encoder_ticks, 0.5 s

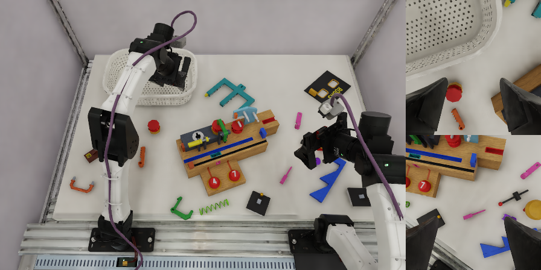R joints -3 44 56 -53 -31 -21, 213 -237 234, 66 48 -57, 56 -83 -6, 91. L joints -16 123 126 -63 4 1, 476 164 170, 45 -20 -87, -31 -95 6, 71. Camera -182 46 958, 50 1 -86, 1 -100 -1
2009,2553,2684,1449,1692,1813,91,1870,3451,3476,1333,2092,2060,71

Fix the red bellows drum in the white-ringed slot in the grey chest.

2009,2553,2684,1449,1692,1813,91,1937,3375,3197,1351,2034,2017,72
